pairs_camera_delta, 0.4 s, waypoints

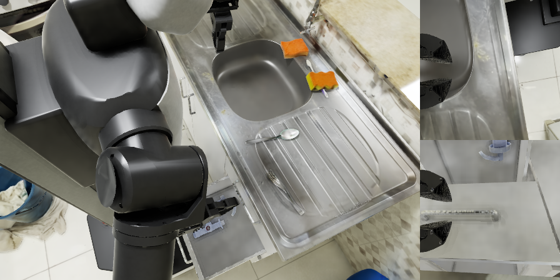R 80 220 917, 71 2 71, 58 -58 -57, 30. L 26 -333 986, -6 39 92, -21 -90 37, 22. Camera 819, 0 -46 -89

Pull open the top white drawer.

R: position x=+30 y=-1 z=+31 rotation rx=+0.1 ry=+0.1 rz=+0.2 grip=-4 | L: position x=+0 y=+0 z=+0 rotation rx=-0.1 ry=+0.1 rz=+0.0 grip=+1
